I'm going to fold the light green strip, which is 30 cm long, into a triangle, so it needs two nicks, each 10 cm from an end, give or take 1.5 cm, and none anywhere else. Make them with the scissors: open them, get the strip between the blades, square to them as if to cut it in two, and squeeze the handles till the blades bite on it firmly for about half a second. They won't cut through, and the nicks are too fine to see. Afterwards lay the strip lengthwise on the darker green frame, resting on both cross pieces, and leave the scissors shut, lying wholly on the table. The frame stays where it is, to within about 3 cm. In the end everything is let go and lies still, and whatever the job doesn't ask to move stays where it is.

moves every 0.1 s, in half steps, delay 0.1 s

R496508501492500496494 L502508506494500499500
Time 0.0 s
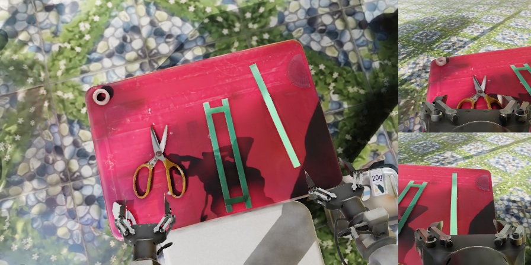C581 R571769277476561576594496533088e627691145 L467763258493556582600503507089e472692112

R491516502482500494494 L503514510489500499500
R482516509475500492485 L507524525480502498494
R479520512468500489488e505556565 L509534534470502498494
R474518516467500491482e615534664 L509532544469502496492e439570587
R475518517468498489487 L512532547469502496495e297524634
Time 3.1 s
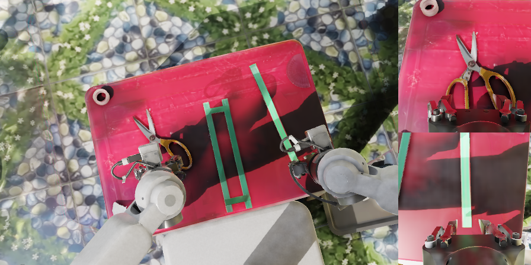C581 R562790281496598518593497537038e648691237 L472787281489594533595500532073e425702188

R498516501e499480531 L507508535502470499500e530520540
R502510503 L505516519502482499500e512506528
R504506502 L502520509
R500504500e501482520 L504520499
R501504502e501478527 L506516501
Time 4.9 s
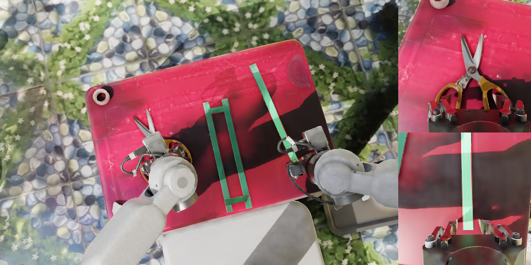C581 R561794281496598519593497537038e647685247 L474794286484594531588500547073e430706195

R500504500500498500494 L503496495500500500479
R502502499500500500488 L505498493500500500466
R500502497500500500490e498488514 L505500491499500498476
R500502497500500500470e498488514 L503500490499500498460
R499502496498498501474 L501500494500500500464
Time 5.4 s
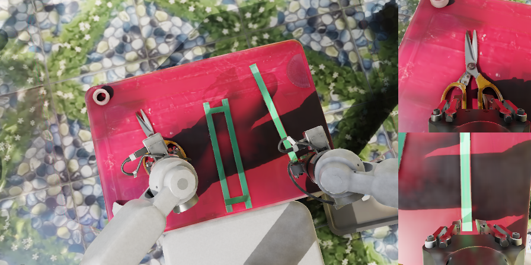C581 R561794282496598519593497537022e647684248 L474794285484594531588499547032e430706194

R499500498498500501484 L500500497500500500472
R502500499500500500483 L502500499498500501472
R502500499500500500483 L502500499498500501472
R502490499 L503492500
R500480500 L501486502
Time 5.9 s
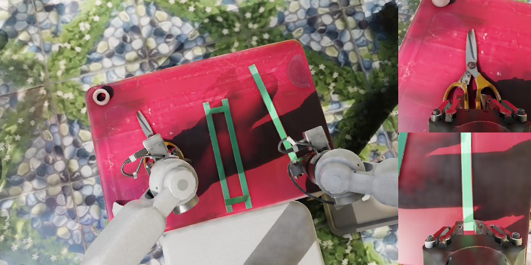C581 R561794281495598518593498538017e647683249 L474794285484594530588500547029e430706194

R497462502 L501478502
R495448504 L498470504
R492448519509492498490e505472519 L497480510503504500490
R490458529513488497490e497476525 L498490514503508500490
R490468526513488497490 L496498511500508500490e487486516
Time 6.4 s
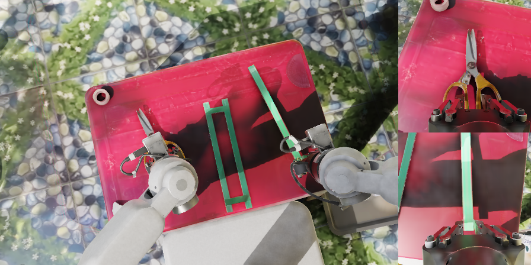C581 R561785282496598521591495540017e649679250 L475790285485594531589499546029e429705195

R495478519510492497490 L497498510e488486517
R492488516508492497490 L494498515500508503490
R492494519509490498490 L498498517501512502490
R491496520509490498490e489488522 L495498517501510502490
R494500515508492497490e487486526 L496500514498508501490
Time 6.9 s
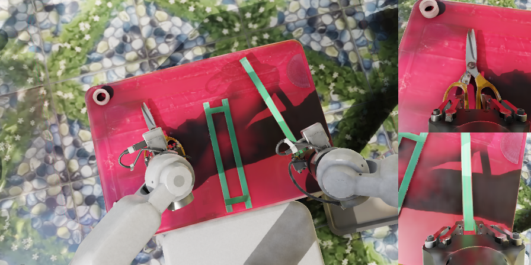C581 R560782287497596529588489547017e648678253 L475789288488594532592499539029e427702197

R491498517509494498490 L497500515500508500490
R492498516509494498490 L498498517500510500490e486480521
R492498516507494499490 L497498512501508502490e483476524
R493498511504496499490e493490513 L493498511
R495498504e494490512 L497500502
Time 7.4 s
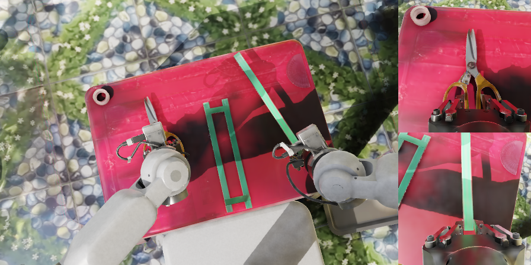C581 R559782291497594535585484551017e646676256 L474789291490594533595499532029e425699201

R494496502
R496498501 L497498502
R497498502 L497498502
R496498501
R497498500
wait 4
R495500519508490497490 L499500508498508501490
R490500536518482493490 L498500517500514500490
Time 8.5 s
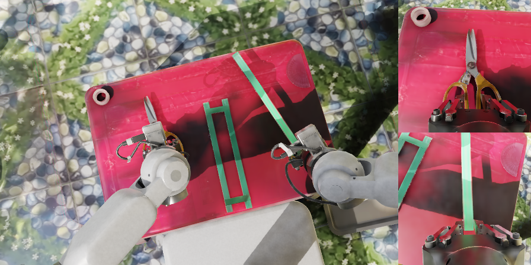C581 R559782292497593536584482552017e645675258 L474789291490594533595500531029e424698202

R489500547524478491490 L497500535500524500490
R489502550525476490490 L498502545500532500490e482462542
R486504557528474490490e477496526 L495500555500536500490e481452553
R488506558528474490490e476492527 L491498556500540503490
R490506564527474489490 L491500556500538503490
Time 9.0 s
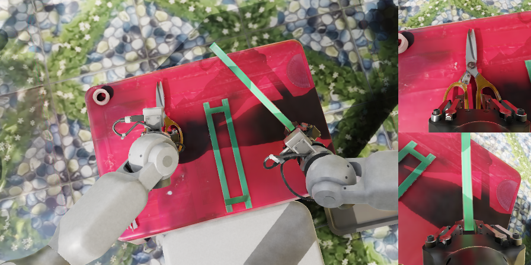C581 R555781304494583556569463562017e641676262 L474789301500594535600499504029e421691210

R490508567527474489490 L494502556500538500490
R489508570525476490490 L498502555500538500490e495436571
R489510570525476490490 L492500555500536503490e500430577
R493506549518486493490 L491498537500524503490
R495506548515486493490 L495498535500522503490
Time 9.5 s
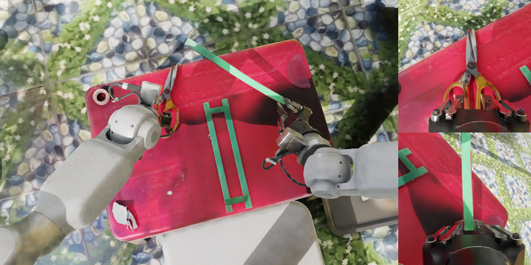C581 R551783321485569571551443565017e635676267 L473789314511594533596499471029e421679224

R483504562521480491490 L501502537498530501490
R492504555517486492490 L500500536500524500490e517454553
R490504552515486490490 L493500536500520500490e518450555
R481500563521480488490 L493504536500526503490
R487500554517484492490 L495502532500520503490
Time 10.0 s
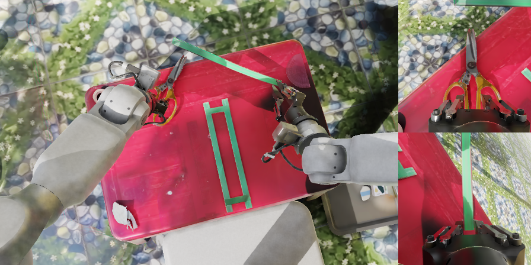C581 R546783333478558578537430562017e629676270 L473790322518594530587499451029e424670235

R490500554517486489490 L496506521498512501490
R479496563522482485490 L501512514500508500490e522482531
R481496551517486489490 L503510510e520478528
R487494551517486486490 L499510506
R478494559520480484490 L501514504
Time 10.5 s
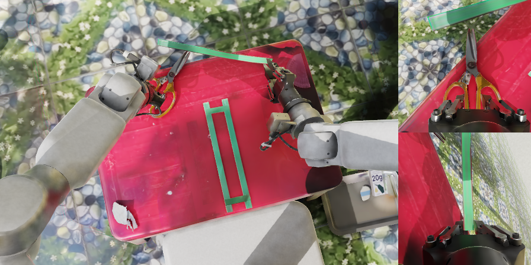C581 R541783347471548583521418554017e621677275 L471791327520594529582500443029e429666242

R483492547517486489490 L504512502
R487490548517488486490 L507510499e515492516
R474488554522482480490 L506510501e515488519
R481488543516488488490 L501504502
R487490541516490485490e477508503 L501502502500502500514
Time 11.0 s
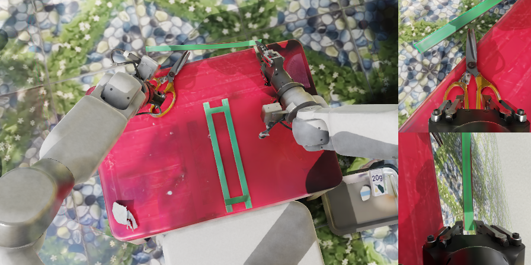C581 R535780359464538585503409541017e612677278 L471794328520594529582500443029e431665244

R476488547522484480490e468510505 L504502499499502498512
R467482555525482477490 L508502504499500498519
R471482554524482476490 L513502507500500500511e518490519
R473478552526482474490 L514504504500500500524e519488521
R473476550526482474490 L505504503498502501520
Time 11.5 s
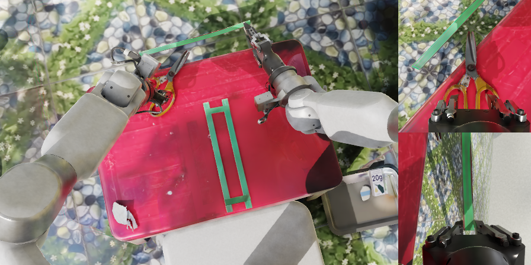C581 R527776370457528586481404522017e602678281 L473794329521593529582499443049e433664246

R472476545524480473490 L502506503498502501526
R472474542524482473490 L507504505500500500517
R474472538526482474490 L511506504500500500519
R471474534524482476490 L511506504499500498512e517496515
R474472531524482473490 L511506501499500498507e517492515
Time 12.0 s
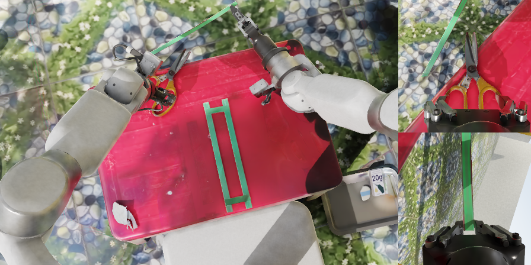C581 R519771379447521582458410496017e592677283 L473794331520594529582500443083e435663248

R473470527524482473490e481496502 L504502499
R475472523523482474490e487496503
R476472522523482474490
R473472514523480474490 L503502498
R474470513523482474490 L503502498
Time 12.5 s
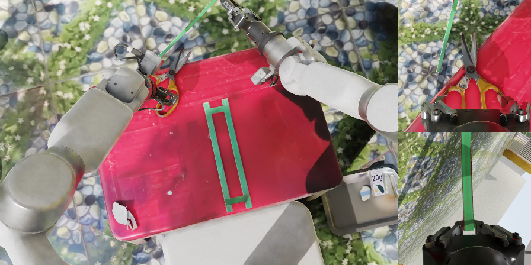C581 R511764384438518576441426469018e586675284 L473795331520594528582499443087e437662250

R478472505523482474490 L504502499e510490510
R476472499523480474490 Le512488511
R478474492523480474490e502476509
R476476486523478474490e505474509
R482476481521480478490
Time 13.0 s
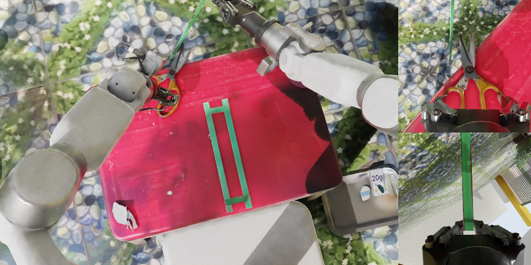C581 R504757384428519567434450444018e583669286 L474795331521594528582499443087e438661251

R484476477523480477490
R481480464525480477490
R478480456525480480490e509470508
R483488452522482483490e550492501
R493486465520488489490 Le509490508
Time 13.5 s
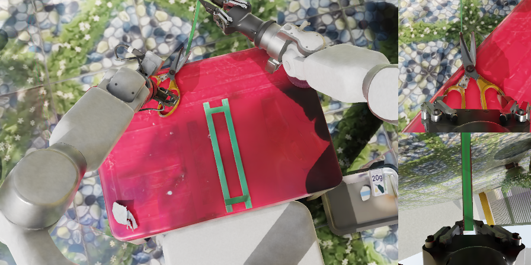C581 R499752375420521557439479423018e584661289 L474795331521594528582499443087e438661251

R494488474513492494490 Le509490508
R494496479508494497490
R495496484508494497490
R499496486508496497490
R499498486508498497490
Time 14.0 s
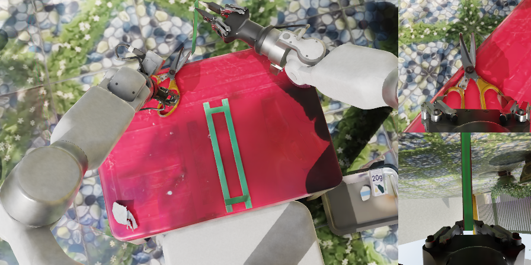C581 R497750370417520553445492417018e594662288 L474795331521594528582499443087e439660252

R499498486508496497490e525512493
R499498486506496498490
R501498489506498498490
R497498490506498498490
hold
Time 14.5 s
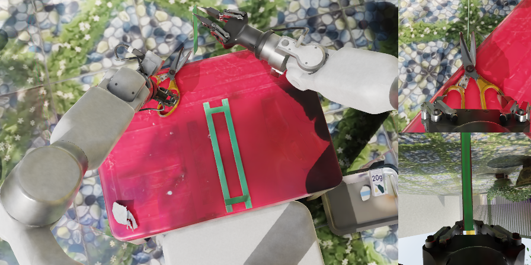C581 R496749366416519551448499415018e598663287 L474795331521594528582499443087e439660252

Re513510494
R504502499e513510494
R506502501
hold
hold
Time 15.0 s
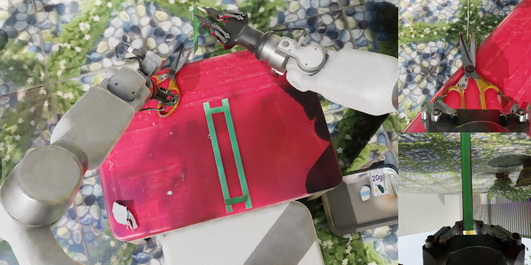C581 R497749366416518551448500415018e600664287 L474795331521594528582499443087e439660252

hold
hold
hold
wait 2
R494502492
R486502486500498500490
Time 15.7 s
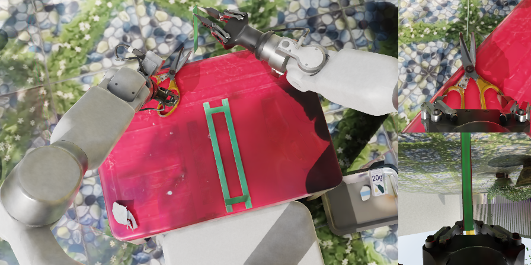C581 R497749366416518552447500415018e600664287 L474795331521594528582499443087e439659252

R475500472500494500490
R471498467e518518491
R476496476e526524487
R486496483
R488498482
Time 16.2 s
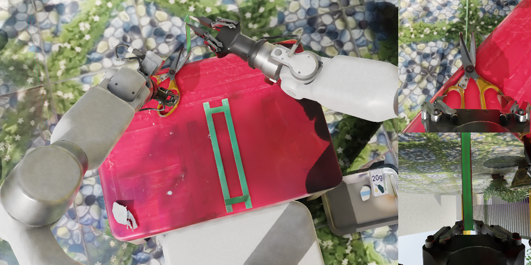C581 R492749360415519550449500414018e603667285 L474795331521594528582499443087e439659252

R484500477e518516491
R489498483e523524487
R494498489 L498498497500500500476e502490503
R491498489 L495494494500500500476e500486503
R490498487 L494494492500502503483
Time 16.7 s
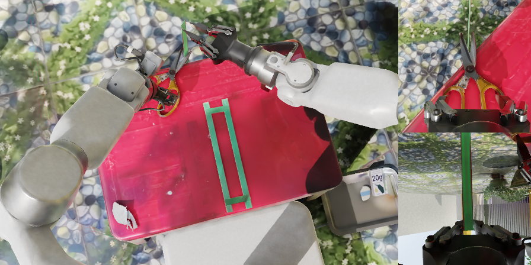C581 R490749356415519550449500414018e606670283 L474795331521594528582499443074e439659252

R494500492e517522486 L493496491498500501478
R496500495e522528483 L488498489500500500481
L488500492500500500460
L493502495500500500460
L496500498500500500462
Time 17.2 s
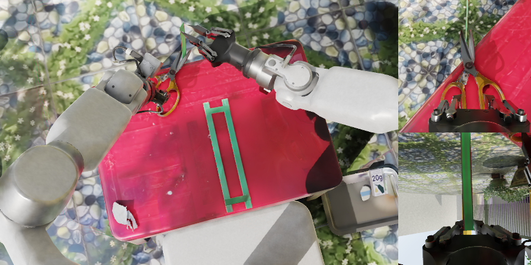C581 R489749355415519550449500414018e608674281 L473794329521594528582499442038e438657252

Re508510494 L496500498500500500464
Re508510494 L496500498500498500464
L497500500500498500464
hold
hold
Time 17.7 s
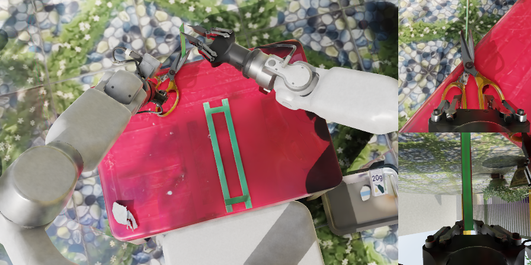C581 R489749355415519550449500414018e609675281 L473794329521594528582499443036e438657252

hold
L501502504500500500523
L503502508500500500523
L506504508498500501539
Re511518488 L511506504498502501525
R502506503e510524484 L511506504500502500525
R505510509 L508506504500500500515
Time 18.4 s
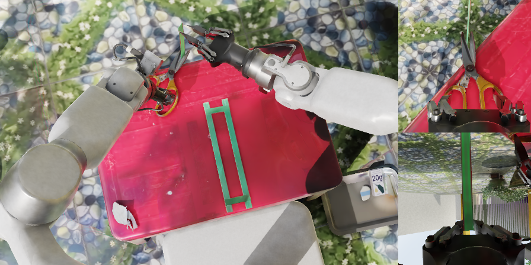C581 R488749355415518549450500414018e609677280 L473794330520594528582499443076e439658253

R506534511 L507504502500500500508
R505552509501500502490 L507502502
R505570503501500502490e469568468 L503502500
R508572504501500502490e470572462 L504502499
R509558505 L504502499
